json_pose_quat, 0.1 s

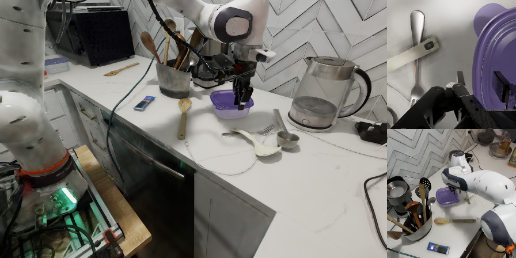R 606 -238 74, -3 0 -100, 55 83 -1, 36. Camera 48 -600 413, 55 61 -58, 74 -67 0
{"arm": {"position": [0.606, -0.238, 0.074], "rotation": [0.015, -0.289, -0.957, 0.003], "gripper": 0.036}}

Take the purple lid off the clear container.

{"arm": {"position": [0.606, -0.237, 0.070], "rotation": [0.001, -0.277, -0.961, 0.001]}}
